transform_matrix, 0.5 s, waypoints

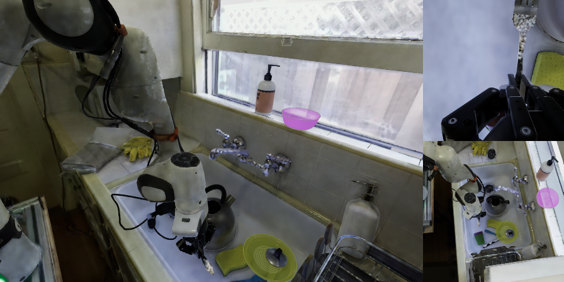R 420 -201 -61, 4 -10 -99, 99 -10 5, 11. Camera 173 -534 559, 58 67 -47, 76 -65 1
matrix: 0.103 0.994 0.038 0.420 0.990 -0.099 -0.096 -0.201 -0.092 0.047 -0.995 -0.061; gripper: 0.011

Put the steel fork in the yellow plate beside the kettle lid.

matrix: 0.109 0.994 -0.030 0.525 0.983 -0.112 -0.144 -0.332 -0.147 -0.014 -0.989 -0.066; gripper: 0.000
